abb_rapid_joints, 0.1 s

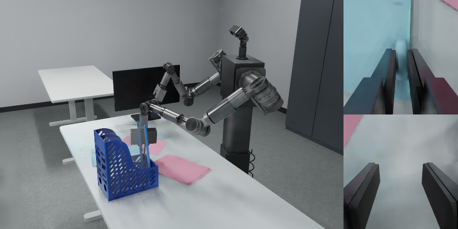R joints 140 -76 -96 -102 22 124 8, 514 -326 179, 43 5 -90, 10 -100 -1, 31. L joints -139 -102 142 -55 -34 87 35, 597 93 38, 4 -15 -99, -99 -10 -3, 8. Camera 615 1835 913, -10 -93 -34, -99 11 0
T_ROB_R: MoveAbsJ [140.0,-75.8,-95.9,-102.5,22.4,124.2,7.6], vmax, fine, tool0;
T_ROB_R: g_MoveTo 30.7;
T_ROB_L: MoveAbsJ [-138.5,-102.4,142.0,-54.5,-33.9,87.4,35.1], vmax, fine, tool0;
T_ROB_L: g_MoveTo 8.4;

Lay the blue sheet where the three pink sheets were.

T_ROB_R: g_MoveTo 31.3;
T_ROB_L: MoveAbsJ [-140.2,-101.0,138.7,-48.1,-33.1,83.6,33.7], vmax, fine, tool0;
T_ROB_L: g_MoveTo 3.2;
